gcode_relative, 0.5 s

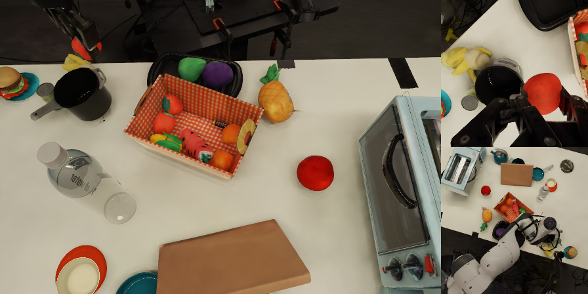R 300 -453 217, -2 3 -100, 88 47 0, 40. Camera 806 -366 631, -42 16 -89, 38 92 -2

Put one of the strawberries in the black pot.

G91 G1 X-25.1 Y-38.1 Z-35.7 A0.8 B-0.5 C-3.7 S0.5
